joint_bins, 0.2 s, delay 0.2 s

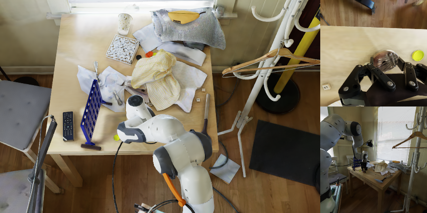R joints 37 36 11 -111 -7 144 28, 393 464 21, -7 1 -100, -43 90 4, 65. Camera -254 72 1835, 42 17 -89, 38 -93 0

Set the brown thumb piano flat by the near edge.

128 129 128 128 128 129 129 72
